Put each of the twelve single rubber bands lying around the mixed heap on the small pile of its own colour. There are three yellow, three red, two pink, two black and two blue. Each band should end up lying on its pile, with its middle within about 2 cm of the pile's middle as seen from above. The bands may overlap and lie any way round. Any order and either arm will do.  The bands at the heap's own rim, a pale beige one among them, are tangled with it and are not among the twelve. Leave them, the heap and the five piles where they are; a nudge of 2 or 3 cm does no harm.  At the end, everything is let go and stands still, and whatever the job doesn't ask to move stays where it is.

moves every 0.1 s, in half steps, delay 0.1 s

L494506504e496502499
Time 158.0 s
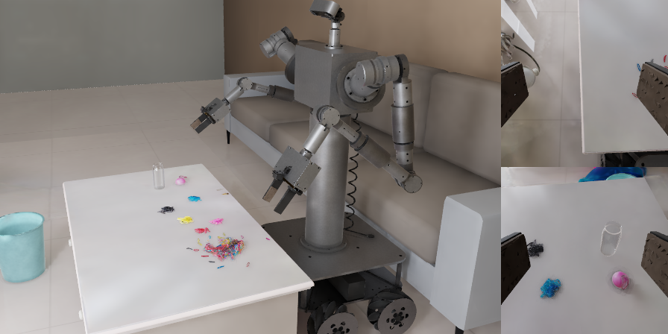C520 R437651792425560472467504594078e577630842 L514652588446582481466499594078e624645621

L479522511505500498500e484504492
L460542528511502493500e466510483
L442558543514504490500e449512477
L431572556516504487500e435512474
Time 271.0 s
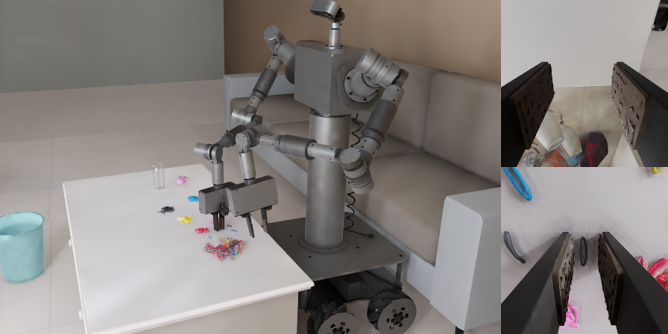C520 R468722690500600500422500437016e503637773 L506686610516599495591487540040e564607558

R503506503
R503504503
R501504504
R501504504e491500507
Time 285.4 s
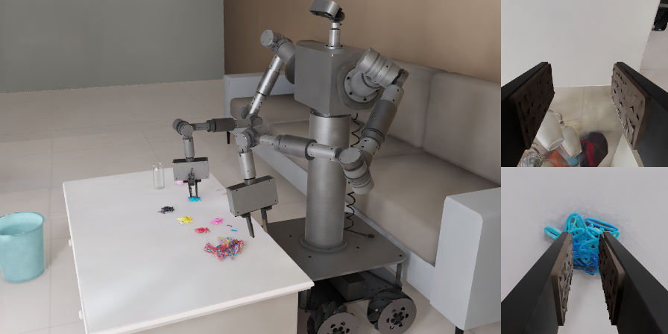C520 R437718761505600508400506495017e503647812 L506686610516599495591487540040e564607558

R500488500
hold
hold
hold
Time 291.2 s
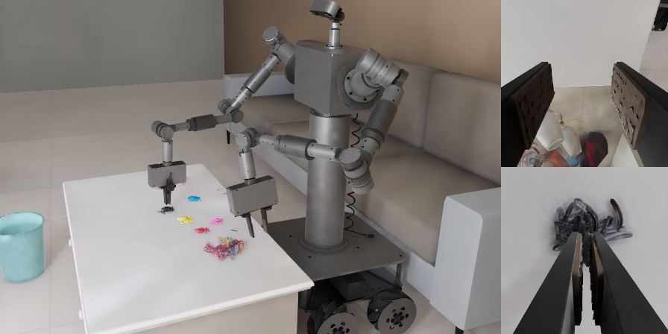C520 R412714734494600502413496450004e482635796 L506686610516599495591487540040e564607558

hold
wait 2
R500506500
R502514501
R502510501
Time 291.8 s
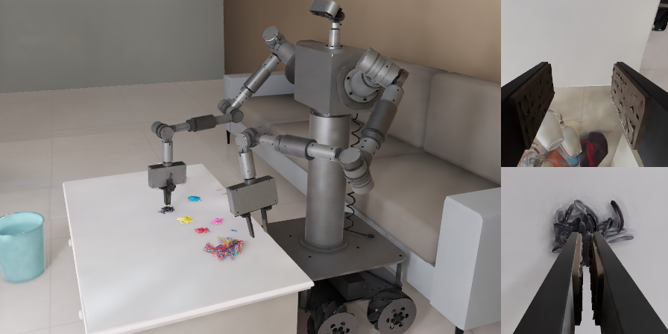C520 R412715734494600502413496450004e482635796 L506686610516599495591487540040e564607558

R501510498
R500512500
R500510500
R500504500500500500514
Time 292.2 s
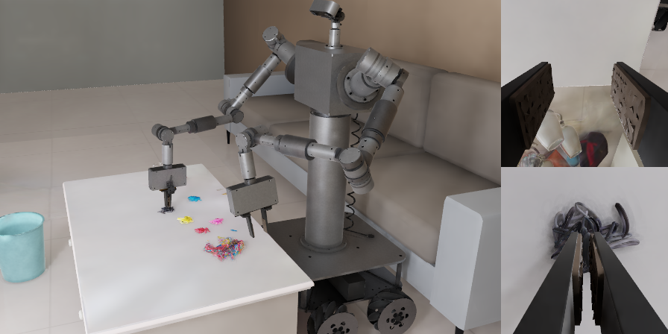C520 R412718734495600502413496450004e482635796 L506686610516599495591487540040e564607558

R500502500500500500514
R500500500500500500505
hold
hold
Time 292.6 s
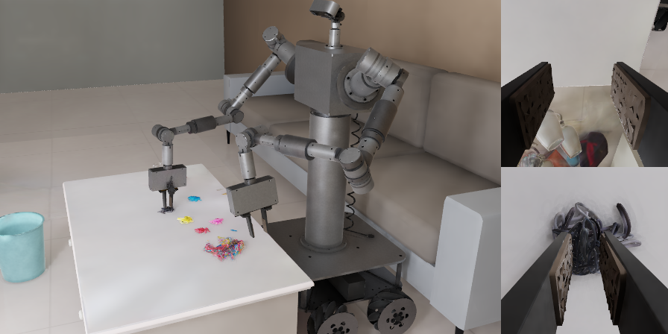C520 R412718734495600502413496450018e482635796 L506686610516599495591487540040e564607558

hold
R500492500
R500484500
R500480500
R500480500
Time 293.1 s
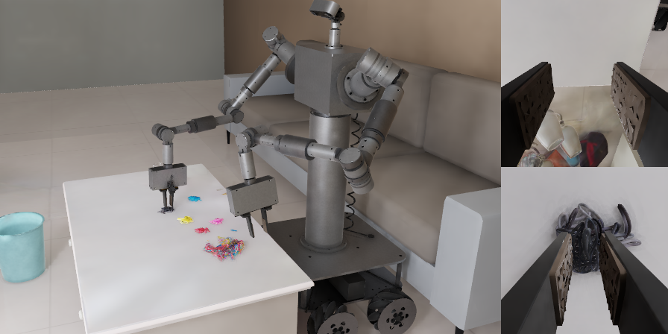C520 R413716734495600502413497450018e482635796 L506686610516599495591487540040e564607558

R498480499
R500480500
R500488500
hold
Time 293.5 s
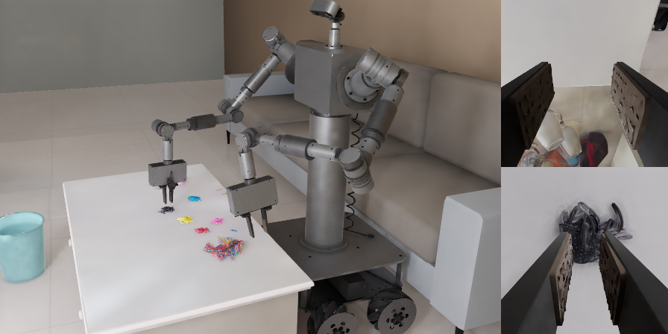C520 R413712734495600502414496450018e482635796 L506686610516599495591487540040e564607558

hold
hold
R538508467501490498500e514504486
R635524387502462494500e548514449
R746530309502430490500e588520415
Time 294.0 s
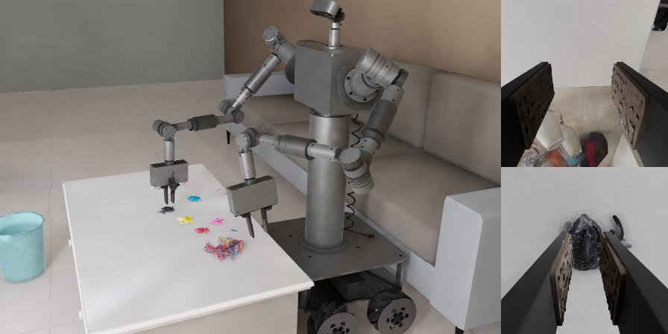C520 R419714729495600503417498444018e484636794 L506686610516599495591487540040e564607558

R674516367500452494500e562512440
R693502374498450495500e570506442
R742494360497436497500e589504432
R717488383497446497500e578500443
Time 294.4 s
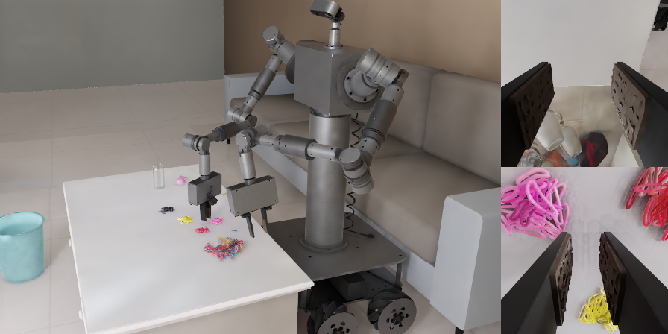C520 R463717698499600501448501415018e498639781 L506686610516599495591487540040e564607558

R587490455498478499500e532498476
R515496493
hold
hold
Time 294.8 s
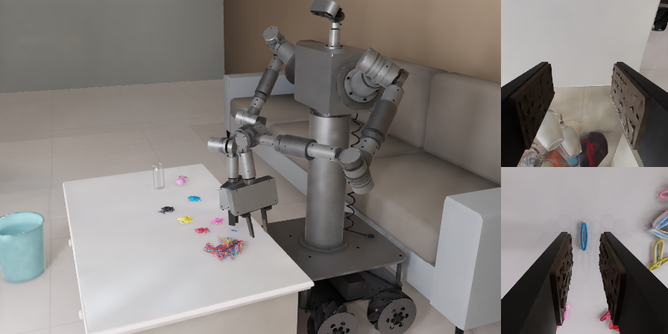C520 R483715687500600500463500407018e507639775 L506686610516599495591487540040e564607558

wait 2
R501508498
R499516497502502501500
R498520499
R501518498
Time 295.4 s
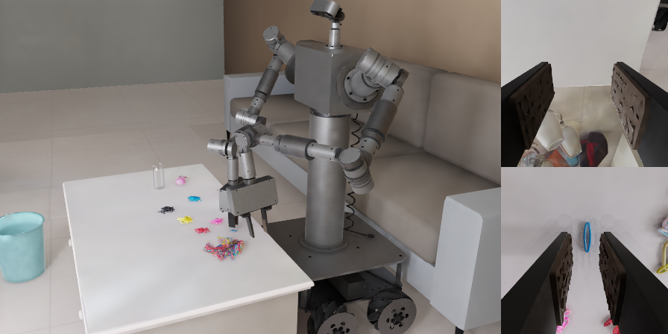C520 R482717688500600501462501407018e507639775 L506686610516599495591487540040e564607558

R500518500
R500520500e487498502
R500518500e485498501
R498514499
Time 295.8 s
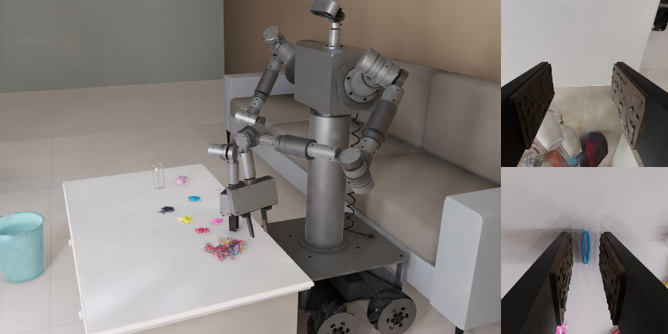C520 R483721687500600500462500408018e506638774 L506686610516599495591487540040e564607558

R498512499
R500510500
R501502498
R499496497
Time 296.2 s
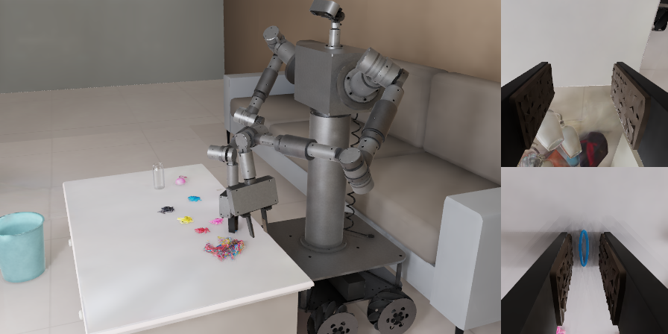C520 R482722687500600501462500408017e505638774 L506686610516599495591487540040e564607558

R499498497500502500487
R500500500500502500487
Re490500505
Re490500503
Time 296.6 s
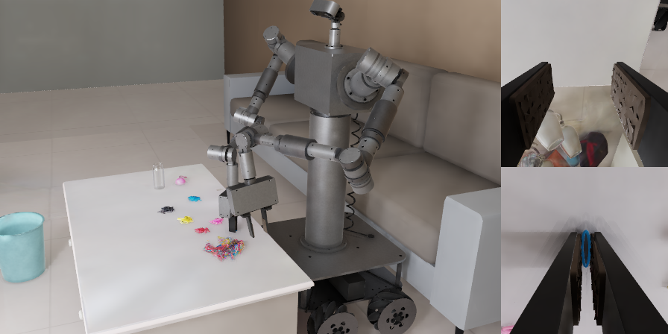C520 R482722687500600500461500408005e505638774 L506686610516599495591487540040e564607558

hold
hold
R500490500500500500505
R500482500
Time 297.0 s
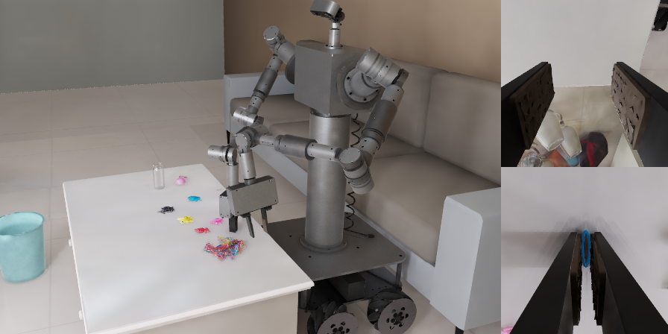C520 R482722687500600501461501408005e505638774 L506686610516599495591487540040e564607558

R500478500
R500478500
R500478500
R500478500
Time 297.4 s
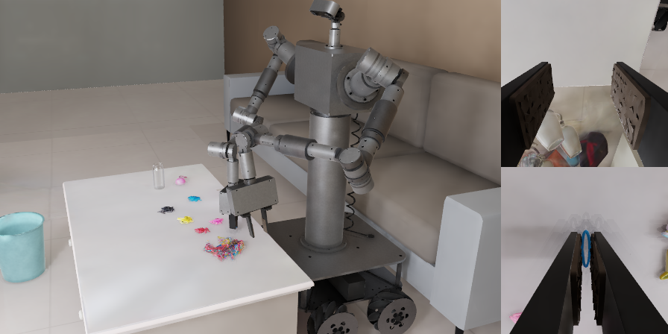C520 R482718687500600501462501408005e504638775 L506686610516599495591487540040e564607558

R500480500
R500480500e483498505
R500488500e483498505
R498496499
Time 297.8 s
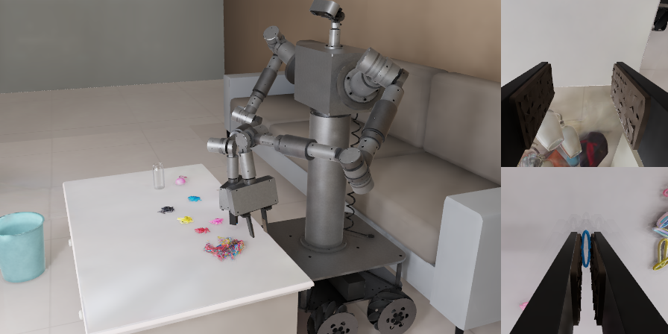C520 R483714687500600501461501408005e503638775 L506686610516599495591487540040e564607558

hold
hold
hold
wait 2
R479502522499510497500e495508519
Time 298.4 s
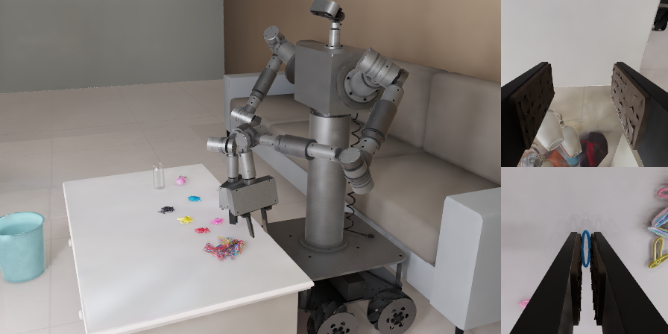C520 R482714687500600501461501408005e502638777 L506686610516599495591487540040e564607558

R424508585498536493500e489524566
R358516674502566490500e488540621
R320520762505584493500e494542662
R389514677505552498500e500524606
